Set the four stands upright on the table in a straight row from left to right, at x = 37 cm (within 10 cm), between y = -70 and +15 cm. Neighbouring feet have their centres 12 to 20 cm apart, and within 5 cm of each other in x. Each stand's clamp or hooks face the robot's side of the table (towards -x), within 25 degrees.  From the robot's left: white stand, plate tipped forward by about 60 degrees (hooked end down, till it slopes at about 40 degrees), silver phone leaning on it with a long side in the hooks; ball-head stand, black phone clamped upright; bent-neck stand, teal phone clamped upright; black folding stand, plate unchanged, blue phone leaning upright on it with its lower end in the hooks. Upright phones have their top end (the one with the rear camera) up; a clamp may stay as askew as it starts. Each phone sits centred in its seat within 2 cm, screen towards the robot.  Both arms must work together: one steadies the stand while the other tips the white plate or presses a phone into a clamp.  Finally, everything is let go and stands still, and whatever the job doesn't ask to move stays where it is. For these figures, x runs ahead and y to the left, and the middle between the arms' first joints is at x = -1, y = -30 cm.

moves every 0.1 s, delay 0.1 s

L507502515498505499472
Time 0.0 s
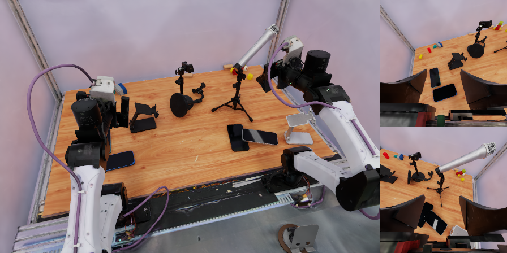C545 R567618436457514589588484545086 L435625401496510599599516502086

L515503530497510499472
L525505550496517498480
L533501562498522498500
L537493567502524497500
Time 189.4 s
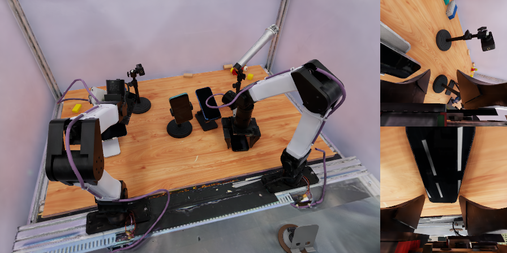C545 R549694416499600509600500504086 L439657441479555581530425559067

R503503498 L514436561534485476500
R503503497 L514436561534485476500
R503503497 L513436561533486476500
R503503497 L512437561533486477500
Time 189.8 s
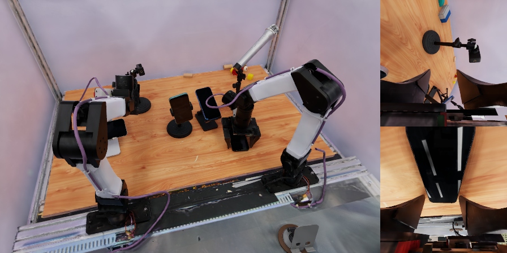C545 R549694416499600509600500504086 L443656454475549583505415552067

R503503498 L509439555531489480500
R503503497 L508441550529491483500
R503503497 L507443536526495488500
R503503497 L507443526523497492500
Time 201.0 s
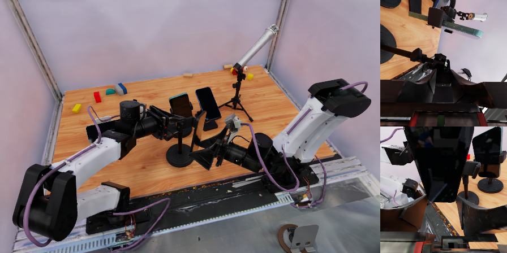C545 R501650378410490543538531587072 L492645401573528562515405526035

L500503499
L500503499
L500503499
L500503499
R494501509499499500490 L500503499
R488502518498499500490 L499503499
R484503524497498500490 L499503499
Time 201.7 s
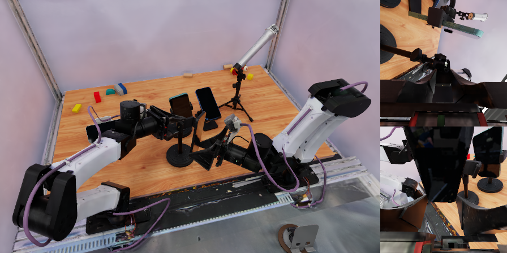C545 R501650379411490544539531587072 L492645401573528562515405526035

R481503525496497501490 L499503499
R482504516497495501490 L499503499
R483503510497494501490 L499503499
R485500508498494502490 L500503499
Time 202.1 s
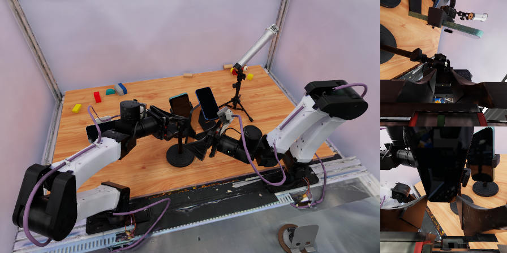C545 R497652388412492546542532585072 L492645401573529562515405526035

R486496509498496504490 L500502499
R490495506498497504490 L500503499
R493494502498497504490 L500503499
R498492502498499505490 L500502499
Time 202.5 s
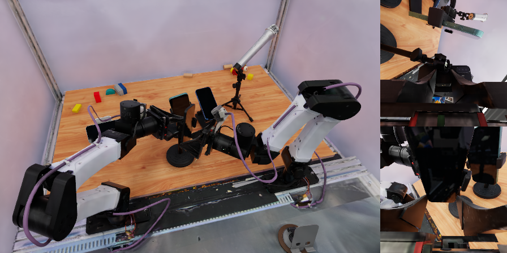C545 R494654391411494544541531586072 L492645401573529562515405527035

R500493505498500505490 L500502499
R502493508498501504490 L500502499
R504494510498503504490 L500502499
R505495512498504504490 L501503497499502501490
R507496515497506504490 L502504494499504501490
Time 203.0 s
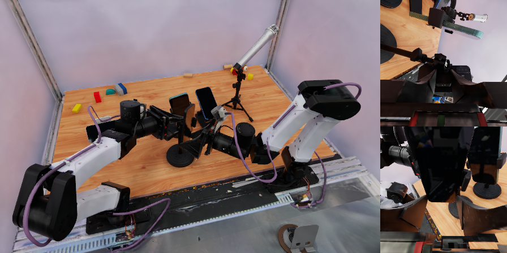C545 R494654391410494544540531586072 L492645402572529563515405527035

R506496511497503504490 L502503496499503501490
R505496506498502504490 L501502497
R505496507498502504490 L501502497
R505496507498502503490 L501502497
R506496507498502503490 L502501496
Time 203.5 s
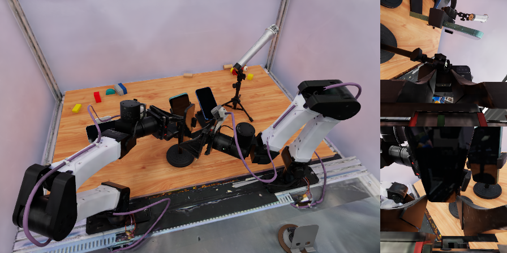C545 R494654391410494544540532586072 L492645402572530562515405528035

R506496507498502503490 L502501496
R505496507498502503490 L503501495
R505496507498502504490 L503501495
R505496507498502503490 L502501495
R505496507499503503490 L502501496
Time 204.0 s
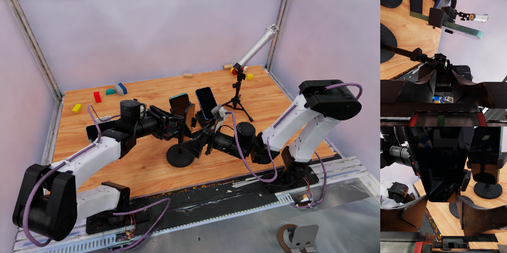C545 R494654391410494543539532586072 L492645401572530562515405528035

R504497507499503502490 L502501497
R502498506499503502490 L502501497
R502499505499503501490 L501500498
R502499505 L501500497
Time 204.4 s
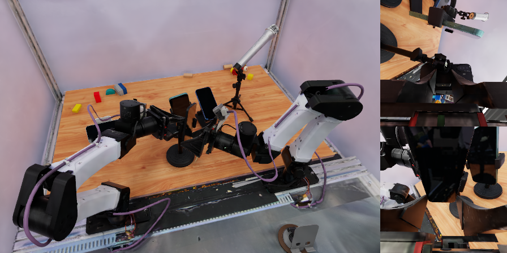C545 R495653392410493543539534586072 L492645401573530562516405527035

R502499505 L502500497
R502499505 L502500498
R502499505 L501501498
R501500504
R501500504 L501500498
R501499504 L501500498
R501500504 L501501498
R501500504 L501500498
R501499504 L501500498
R501499504
R501500504
R506501513500507500490 L501504496
R511503522500512500490 L501507494498502500490
R517504531500517499490 L501510492496502501490
R522506540500521499490 L502514490495503501490
R526507548499526498490 L502516488494504501490
R531509557499531498490 L502519485493505502490
R536510561499533498490 L502520484492505502490
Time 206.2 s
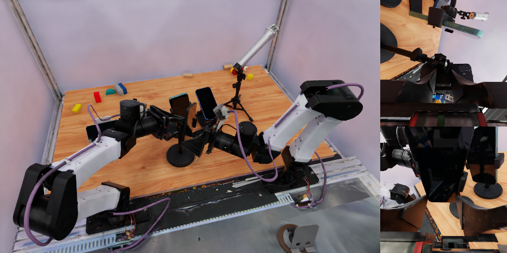C545 R495653392410493544539534586072 L492645401573530562516405527035

R540511565498534498490 L502521483492505502490
R545513570498536498490 L502521483492506502490
R549514574498539497490 L502522482492506502490
R553515577497541497490 L502523480492507503490
